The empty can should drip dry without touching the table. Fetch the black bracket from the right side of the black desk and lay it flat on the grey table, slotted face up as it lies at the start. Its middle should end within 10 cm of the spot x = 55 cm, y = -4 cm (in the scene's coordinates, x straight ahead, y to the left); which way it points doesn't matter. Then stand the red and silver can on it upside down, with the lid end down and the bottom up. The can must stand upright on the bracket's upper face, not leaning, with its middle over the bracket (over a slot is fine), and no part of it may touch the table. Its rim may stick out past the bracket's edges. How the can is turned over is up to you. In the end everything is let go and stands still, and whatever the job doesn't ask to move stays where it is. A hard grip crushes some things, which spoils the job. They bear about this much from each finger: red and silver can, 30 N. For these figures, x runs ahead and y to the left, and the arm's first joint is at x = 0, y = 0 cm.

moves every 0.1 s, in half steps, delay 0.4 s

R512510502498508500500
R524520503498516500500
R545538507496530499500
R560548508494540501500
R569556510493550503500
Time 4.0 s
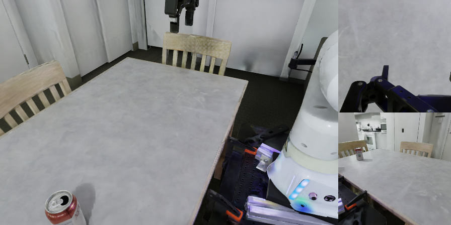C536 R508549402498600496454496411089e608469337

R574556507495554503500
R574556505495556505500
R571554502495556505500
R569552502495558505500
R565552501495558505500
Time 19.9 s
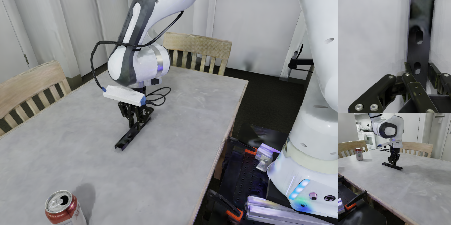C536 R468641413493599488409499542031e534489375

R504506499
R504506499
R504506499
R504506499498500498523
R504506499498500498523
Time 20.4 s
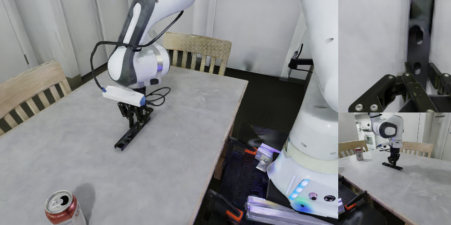C536 R468641413494599488409499542031e534489375

R504506499498500498523
R502500498498500498515
R500492500498500500506
R498486500
R500488498
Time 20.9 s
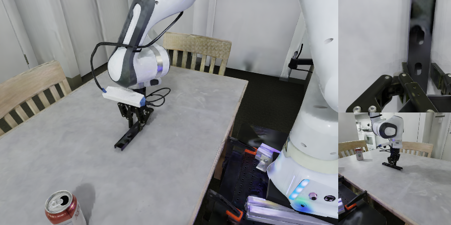C536 R468642413494599488409500542043e533490375

R503488496
R503490496
R503490496
R503490496
R503490496
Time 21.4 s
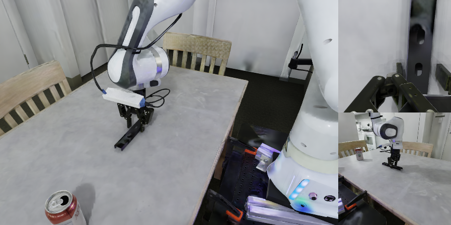C536 R468643413495599487409501542054e533491376

R502470498500498500534
R505450497500498500534
R501418486498498502531
R501392476493498503522
R494390442483496505513
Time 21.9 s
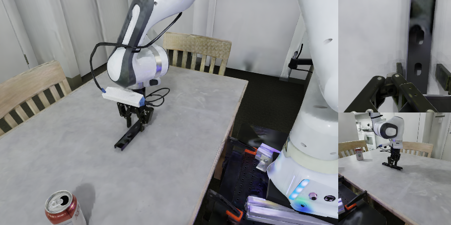C536 R468642413495599487409501542056e534490375

R488396410474492509500
R481426394469492512500
R479452392469490514500
R480472400469488512500
R489490432478492510500
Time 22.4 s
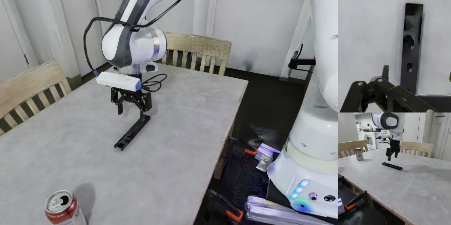C536 R465626409494598481408502540088e540483372

R487490436478492510500
R482486431475492511500
R474480417471490512500
R476484440477492512500
R472482439477492512500
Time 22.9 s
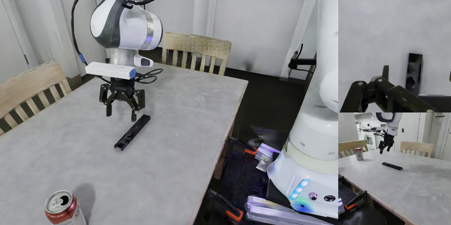C536 R460616391490592463406504535088e545479369

R469480434475492513500
R463478423471492514500
R469486445477494512500
R467488442477494512500
R464488435473494513500
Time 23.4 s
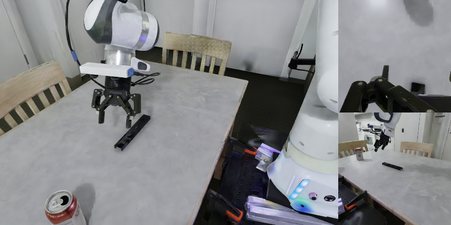C536 R458613377489585449405505529088e545479369

R460488424469494514500
R464498446475496511500
R465502450478496510500
R467502454480496510500
R464502456480498510500
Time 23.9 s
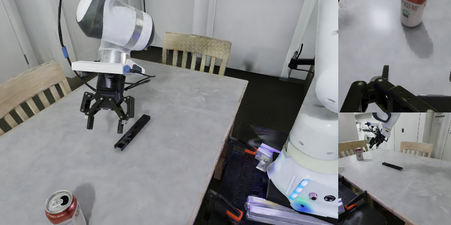C536 R454607364487575436403504524088e545479369

R467502461482498509500
R470506467484500507500
R473510480489500506500
R475510485491500506500
R476510487491502506500
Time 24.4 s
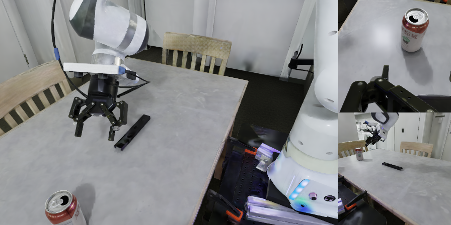C536 R451603353487566426402503519088e543480370

R476510487491502506500
R477510485489502506500
R477512485489502506500
R477512485491502506500
R479514492493502505500
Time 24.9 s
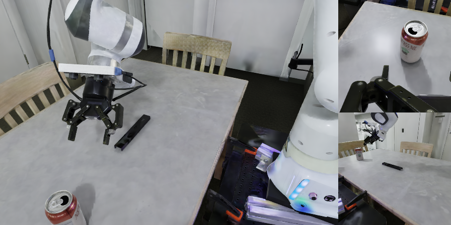C536 R449602348488562423402502518088e542481370

R480516496495502505500
R482516500495502503500
R484516501495502503500
R483516503495504503500
R483518503495504503500
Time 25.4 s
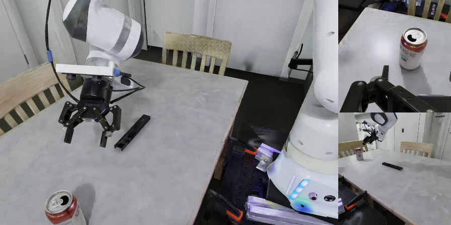C536 R448601346488559420401502517088e541482371

R485516503
R489514502
R493510503
R496504501
hold
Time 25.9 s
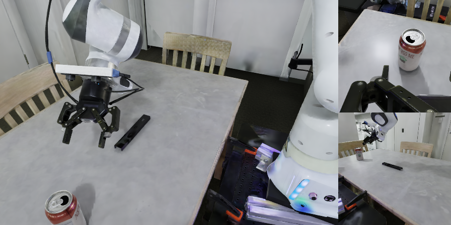C536 R447601345487558419401501517088e540483371

hold
hold
hold
hold
R500514482504504501500
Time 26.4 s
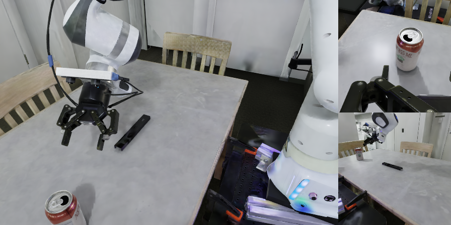C536 R445603345486556418402501518088e539484373

R500526461502508500500
R501544437502512498500
R504556421502512498500
R505562417502512498500
R502566419502510498500
R499568424500508498500
